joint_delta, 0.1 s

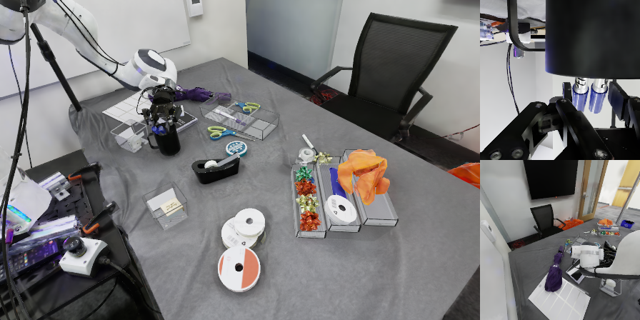R joints 60 62 -40 -95 -10 84 138, 434 29 135, -49 -85 -21, 87 -50 0, 44. Camera 268 -724 632, 39 62 -68, 82 -57 -6

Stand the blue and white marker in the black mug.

R501498500505498494500501
